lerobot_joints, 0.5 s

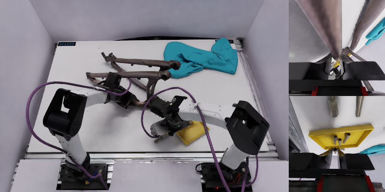R joints 54 95 60 -59 12 -60, 200 -140 62, 14 -17 -98, 90 43 6, 17. L joints -21 103 53 -11 17 -75, 335 89 28, 34 -44 -83, 66 -52 54, 28. Camera -176 24 953, 51 1 -86, 0 -100 -2
{"right_j1.pos": 54.3, "right_j2.pos": 95.0, "right_j3.pos": 60.3, "right_j4.pos": -58.6, "right_j5.pos": 12.0, "right_j6.pos": -59.7, "right_grip.pos": 20, "left_j1.pos": -21.1, "left_j2.pos": 103.2, "left_j3.pos": 53.1, "left_j4.pos": -10.6, "left_j5.pos": 16.6, "left_j6.pos": -75.1, "left_grip.pos": 33}

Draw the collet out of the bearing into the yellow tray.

{"right_j1.pos": 53.0, "right_j2.pos": 96.1, "right_j3.pos": 54.3, "right_j4.pos": -55.0, "right_j5.pos": 9.8, "right_j6.pos": -58.3, "right_grip.pos": 0, "left_j1.pos": -20.6, "left_j2.pos": 103.5, "left_j3.pos": 53.9, "left_j4.pos": -11.2, "left_j5.pos": 16.6, "left_j6.pos": -74.9, "left_grip.pos": 0}
